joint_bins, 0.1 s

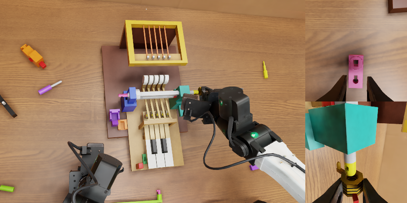R joints 24 83 48 -13 14 -74, 373 -135 144, 72 5 -70, 70 2 72, 24. L joints -26 47 23 -46 -10 -24, 165 196 60, 37 0 -93, -2 -100 -1, 23. Camera 140 206 860, 27 -23 -93, -6 -97 23

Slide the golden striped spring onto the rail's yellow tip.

128 128 128 128 128 128 0 128 128 128 128 128 128 61
